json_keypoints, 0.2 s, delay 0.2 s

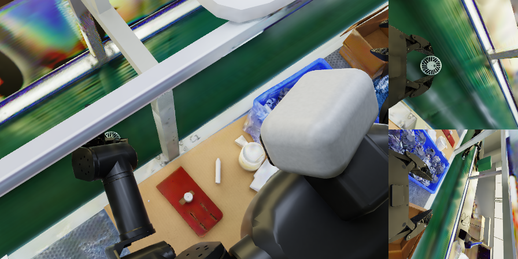R 269 -557 230, 73 38 -57, 47 -88 1, 92. L 546 210 7, 41 -29 -87, -58 -82 -1, 64. Camera 40 251 1127, 31 -23 -92, -59 -81 0
{"right": {"points": [181.2, -603.1, 298.1, 242.2, -507.6, 229.4, 295.3, -606.6, 230.9]}, "left": {"points": [496.3, 244.4, 110.9, 521.3, 175.7, 6.9, 570.1, 244.7, 7.3]}}

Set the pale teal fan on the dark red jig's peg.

{"left": {"points": [482.3, 245.0, 136.9, 507.2, 178.9, 33.2, 552.5, 236.6, 33.2]}}
